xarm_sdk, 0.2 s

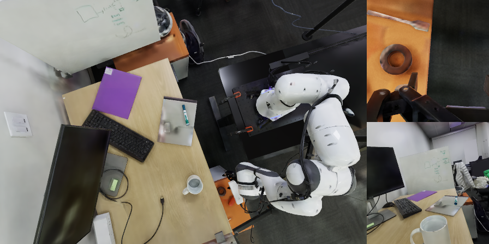R 337 396 -101, 50 -3 -87, 8 -99 8, 87. Camera 519 29 1126, -3 -8 -100, -95 31 0
arm.set_servo_cartesian([337.2, 395.7, -100.6, 174.8, -29.3, 7.3])
arm.set_gripper_position(844)

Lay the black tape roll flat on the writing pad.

arm.set_servo_cartesian([337.5, 448.5, -131.9, 178.8, -35.7, 12.6])
arm.set_gripper_position(850)
